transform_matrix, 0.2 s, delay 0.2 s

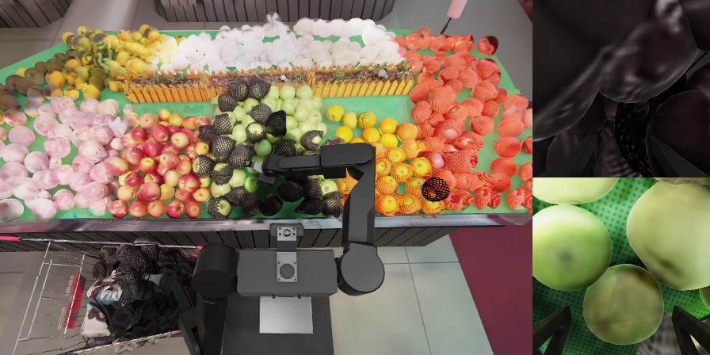R 440 60 17, 24 15 -96, 94 -28 19, 83. L 57 555 -287, 20 58 -79, 97 -23 8, 41. Camera -136 45 1121, 46 1 -89, 0 -100 -1
right matrix: 0.237 0.942 0.237 0.440 0.949 -0.277 0.150 0.060 0.207 0.189 -0.960 0.017; gripper: 0.083
left matrix: 0.132 0.970 0.204 0.057 0.780 -0.229 0.582 0.555 0.612 0.082 -0.787 -0.287; gripper: 0.041

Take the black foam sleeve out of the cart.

right matrix: 0.223 0.942 0.249 0.446 0.952 -0.265 0.151 0.063 0.208 0.204 -0.957 0.000; gripper: 0.084
left matrix: 0.125 0.972 0.201 0.055 0.778 -0.221 0.587 0.568 0.615 0.083 -0.784 -0.296; gripper: 0.040
